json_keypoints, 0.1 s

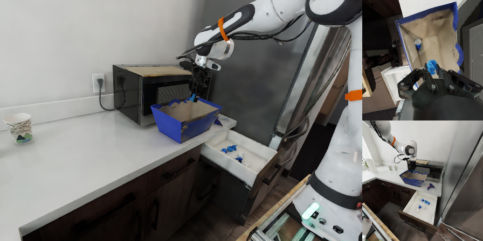R 633 54 211, 1 11 -99, 100 -8 0, 31. Camera -27 661 496, 70 -57 -43, -58 -80 13
{"arm": {"points": [632.1, 41.1, 330.1, 607.8, 56.3, 210.7, 659.0, 52.1, 210.9]}}

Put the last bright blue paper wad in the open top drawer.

{"arm": {"points": [595.5, -39.0, 336.9, 589.5, -24.6, 217.5, 609.6, -28.1, 217.8]}}
